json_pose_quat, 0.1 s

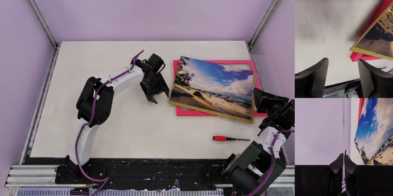R 301 -428 196, 95 -11 -30, -30 4 -95, 1. L 348 -37 66, 14 -33 -94, 35 -87 35, 57. Camera -178 16 968, 50 1 -86, 0 -100 -1
{"right": {"position": [0.301, -0.428, 0.196], "rotation": [0.396, -0.535, 0.604, -0.439], "gripper": 0.001}, "left": {"position": [0.348, -0.037, 0.066], "rotation": [0.176, 0.966, 0.187, 0.037], "gripper": 0.057}}

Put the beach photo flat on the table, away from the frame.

{"right": {"position": [0.302, -0.424, 0.214], "rotation": [0.421, -0.533, 0.582, -0.447], "gripper": 0.000}, "left": {"position": [0.350, -0.059, 0.060], "rotation": [0.166, 0.964, 0.206, 0.028]}}
